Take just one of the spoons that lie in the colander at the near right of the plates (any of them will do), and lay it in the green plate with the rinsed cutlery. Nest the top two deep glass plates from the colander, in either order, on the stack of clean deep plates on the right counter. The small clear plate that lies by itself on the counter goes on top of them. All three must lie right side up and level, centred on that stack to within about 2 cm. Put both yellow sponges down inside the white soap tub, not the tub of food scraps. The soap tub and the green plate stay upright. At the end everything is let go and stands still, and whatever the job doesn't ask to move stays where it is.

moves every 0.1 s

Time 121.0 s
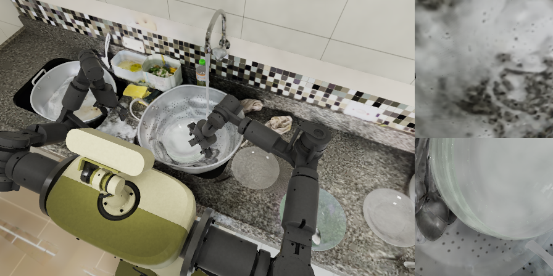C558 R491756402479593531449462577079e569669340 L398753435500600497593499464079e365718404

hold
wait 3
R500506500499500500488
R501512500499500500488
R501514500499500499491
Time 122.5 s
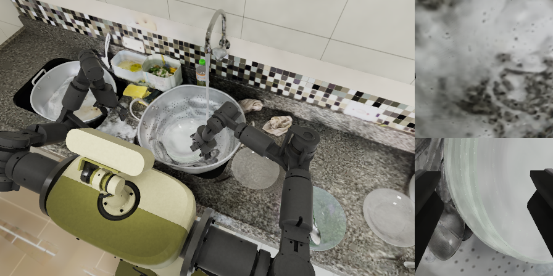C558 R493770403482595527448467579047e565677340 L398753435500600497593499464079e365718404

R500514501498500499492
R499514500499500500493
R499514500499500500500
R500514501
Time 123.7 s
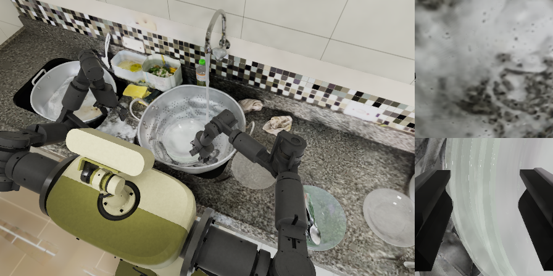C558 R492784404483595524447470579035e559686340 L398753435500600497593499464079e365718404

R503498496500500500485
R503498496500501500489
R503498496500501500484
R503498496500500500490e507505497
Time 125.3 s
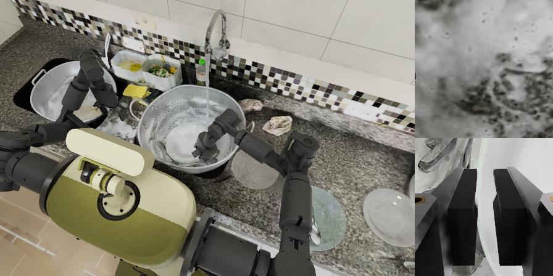C558 R494778400482595525447469579009e566684339 L398753435500600497593499464079e365718404

R500501499500500500521
R501501499500500500518
R500500500500500500505
hold
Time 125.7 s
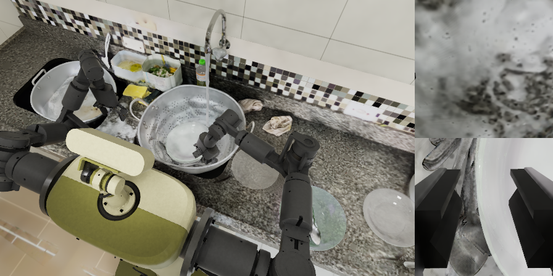C558 R495779399483595525447470579027e566685338 L398753435500600497593499464079e365718404

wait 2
R498501504
R495502508
R495505506
R496508504
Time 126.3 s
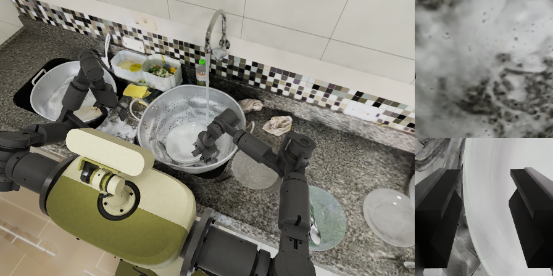C558 R494780402483595525447470579027e564686339 L398753435500600497593499464079e365718404

R498505502500500500472
R499502500500500500472
R499501500500500500483
R499500500500500500484
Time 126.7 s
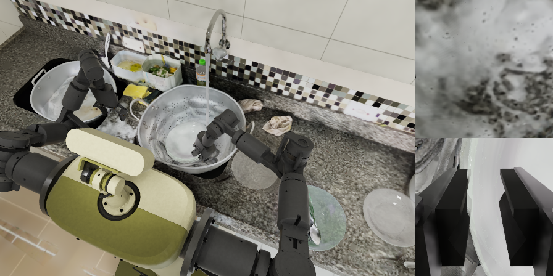C558 R493781402483595525447469579016e563686339 L398753435500600497593499464079e365718404

R500500500500500500485
R500500500500500500485
R498489502504500503490
R497479505508500505490
R497470509509501505486
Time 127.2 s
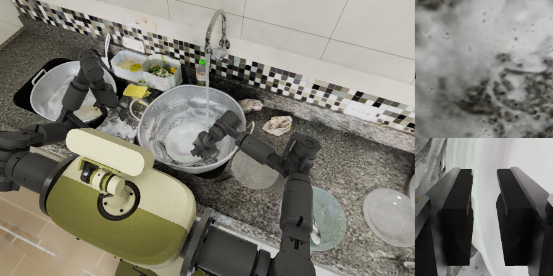C558 R492775403478592532449461577011e568685338 L398753435500600497593499464079e365718404

R494463512509502506488
R493459514506502504491
R500500500500500500493
R500500500500500500494
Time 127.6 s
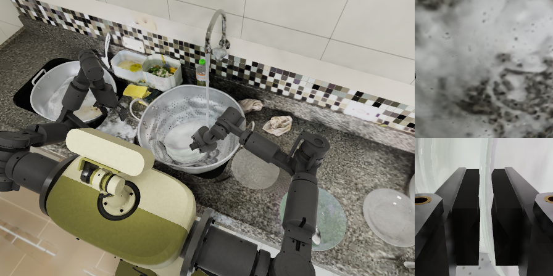C558 R491767406475589538451455575006e571681338 L398753435500600497593499464079e365718404

R499490502501501500494
R499494503501501501494
hold
hold
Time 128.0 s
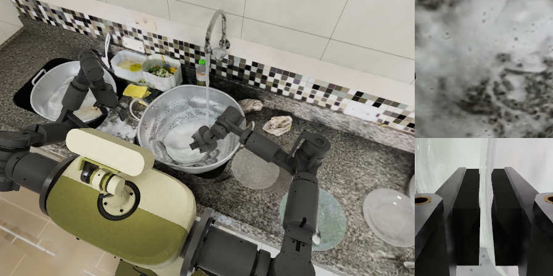C558 R491765406475589538452454575006e571680338 L398753435500600497593499464079e365718404

hold
hold
R499485502
R499471503502501501495
R502459502502505501495
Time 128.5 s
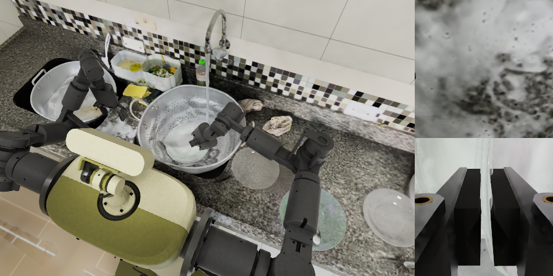C558 R491757407476589539454454576005e572676338 L398753435500600497593499464079e365718404

R506453500502506501495
R509448498502507500495
R513448495500509500495
R514448494500509500495
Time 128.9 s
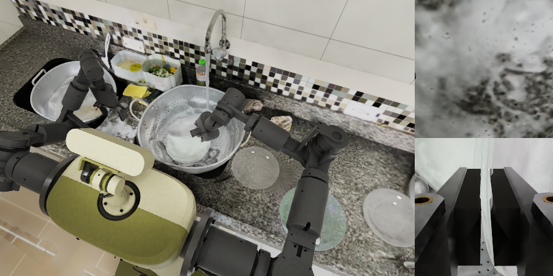C558 R495736404480588543464453581005e575662337 L398753435500600497593499464079e365718404

R516448493500510499495
R518449492500510499495
R520450491501510500495
R522452490502510500495
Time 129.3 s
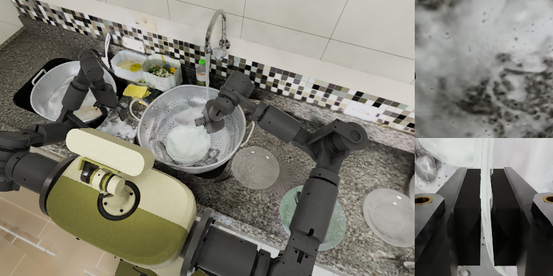C558 R503714400488588545478453585005e577648334 L398753435500600497593499464079e365718404

R524453490502509500495
R525453490501510500495
R526454490501510500495
R522461491502508500495
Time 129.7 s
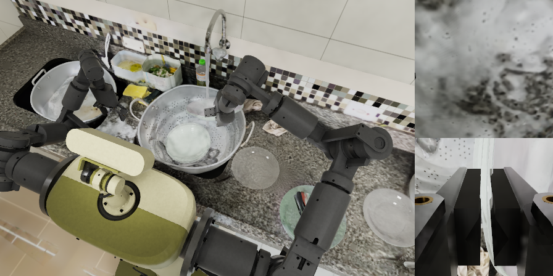C558 R512697395494588548488452587005e580637329 L398753435500600497593499464079e365718404

R518467493502507500495
R509483496501504500495
R502496499
hold
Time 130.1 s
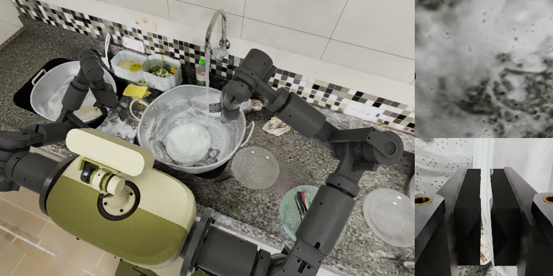C558 R517689393497587549494450587005e581633326 L398753435500600497593499464079e365718404

hold
R507500503500503501495e503503499
R528504510500511503495e511509498
R556510516499523504495e520517496
R583518517499534505495e526525494
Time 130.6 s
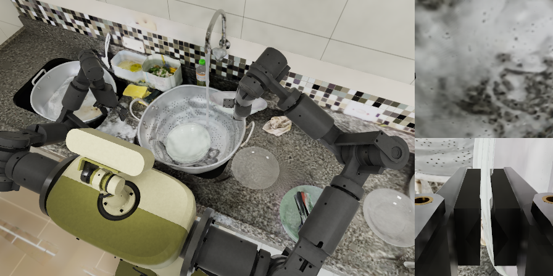C558 R534692398505587549519451585005e587638325 L398753435500600497593499464079e365718404

R605527511499541505495e532532489
R623537497497548504495e535536484
R635545478497554502495e535538480
R638549456496557500495e535540474
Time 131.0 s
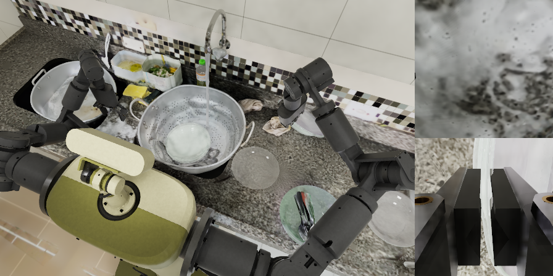C558 R588708393533589531576456548005e602654317 L398753435500600497593499464079e365718404

R633549435495557497495e532539470
R620546417495555493495e529536467
R602538407495551490495e525531466
R582529406494545489495e520525468
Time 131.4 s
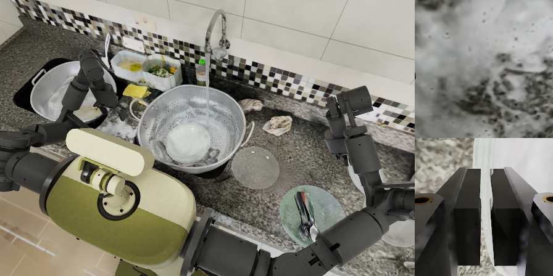C558 R632725363551586494585449488005e613667306 L398753435500600497593499464079e365718404

R560519415495536489495e515519472
R540510434496527491495e510514478
R522505461497515495495e505508488
R508502486498505498495e502503496
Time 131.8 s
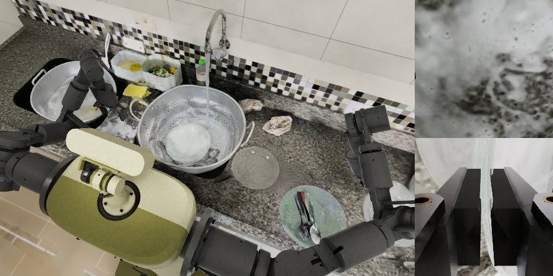C558 R651731334553578466566438458005e617673296 L398753435500600497593499464079e365718404

R501500497
hold
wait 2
R502505500499500498495
R503511500498500496495
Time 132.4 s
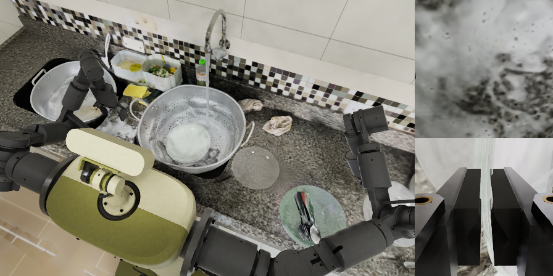C558 R652732334554576465565436459005e617674297 L398753435500600497593499464079e365718404

R502514501497500496495
R503514501497500496495
R502510500498500497495
R502510500498500497495
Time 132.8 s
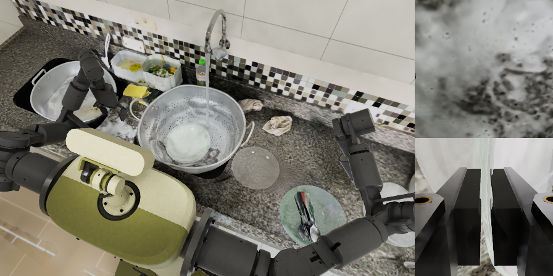C558 R652737335558573463562431462005e615677299 L398753435500600497593499464079e365718404

R503512501498500496495
R503513501497500496495
R502513500497500496495
R502513501497500495495
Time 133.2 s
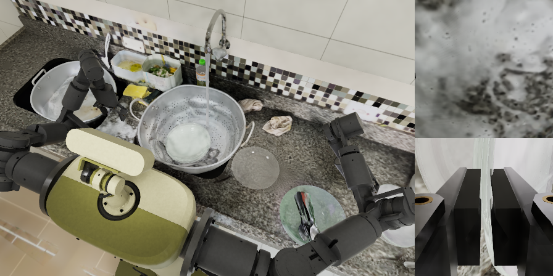C558 R654743335563567460557426465005e613682302 L398753435500600497593499464079e365718404

R503513501497500495495
R503512500498500496495
R503512500498500497495
R503512500497500496495
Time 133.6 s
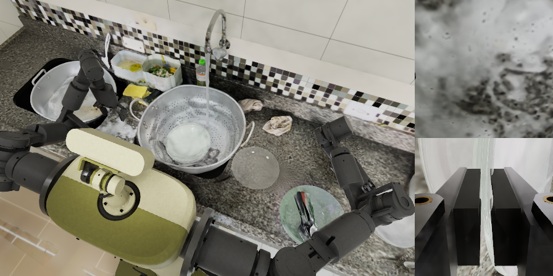C558 R655748336566562458553422467005e611685304 L398753435500600497593499464079e365718404

R503513501497500496495
R503513501497500496495
R502509500498500497495
R503508500499500497495
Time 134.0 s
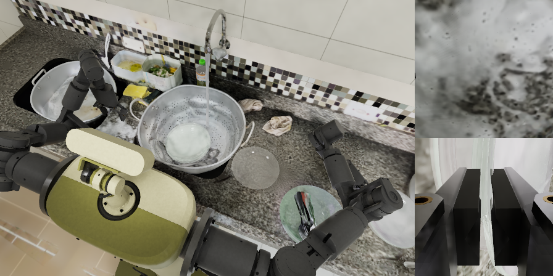C558 R656754336570556456548417470005e607689308 L398753435500600497593499464079e365718404

R505510501498500497495
R504510501498500497495
R503510500498500497495
R503504499500500500514
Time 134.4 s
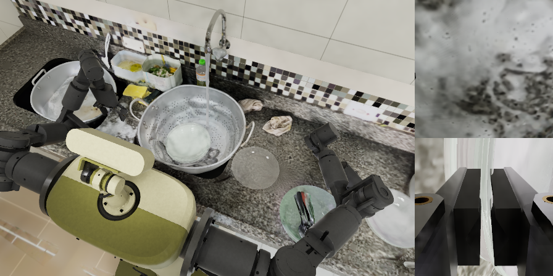C558 R658757337572553455545415472006e605692309 L398753435500600497593499464079e365718404

R502499499502500503505
R503497497503501506514
R503497497505501508509
R503499498507500511510
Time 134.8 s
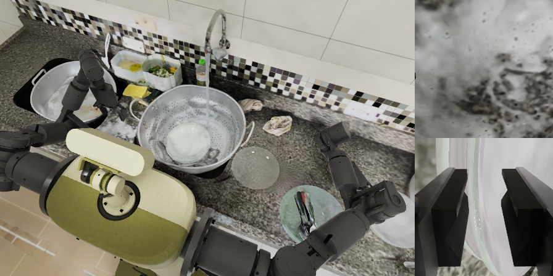C558 R659757336567561457551420468018e609689306 L398753435500600497593499464079e365718404

R503500498509500513505
R503500497509501514506
R502500497509501514500
R502500498509501513505
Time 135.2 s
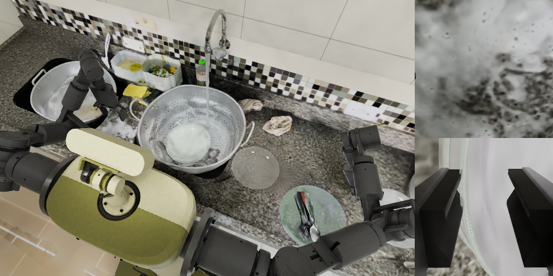C558 R659757336550580468568440458025e616684294 L398753435500600497593499464079e365718404

R502500498509500513500
R497499501507500511500
R493498503506501509500
R491488506505501507500
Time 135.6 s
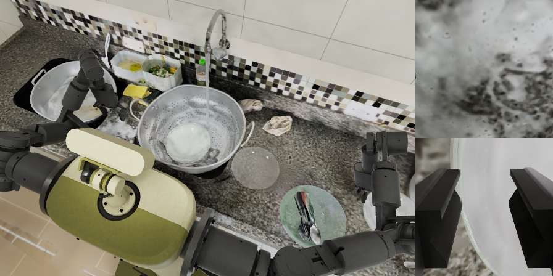C558 R658755336537590476575456452027e619680288 L398753435500600497593499464079e365718404

R491478506503500505500
R491466506
R492456505
R494460504500500500495
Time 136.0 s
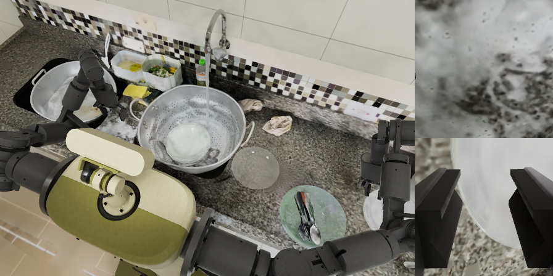C558 R655740338534591478577459451027e620674289 L398753435500600497593499464079e365718404

R495467504501500500495
R497483502
R499497501
hold
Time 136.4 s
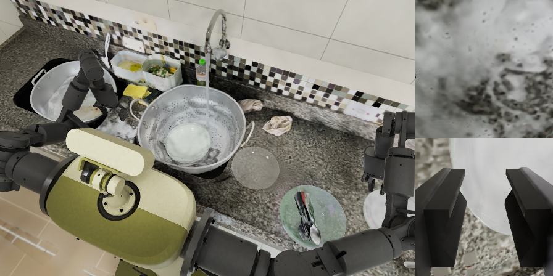C558 R654733339534592479577460450023e620671291 L398753435500600497593499464079e365718404

hold
R496503503500499502500e499502503
R484511510501497508500e497507507
R468522519502495517500e494513513
R453530527504493524500e491520517
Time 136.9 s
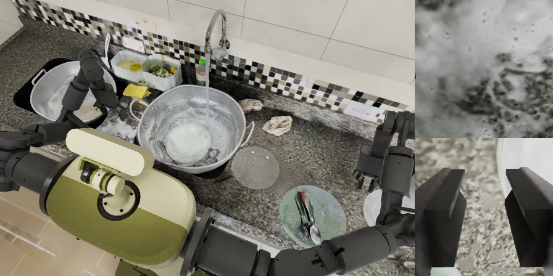C558 R644740345518597483586476455023e618676294 L398753435500600497593499464079e365718404

R439533532506491529500e489526519
R429533534509490534500e486529519
R424529535511491536500e485532517
R423522533513492536500e483533516
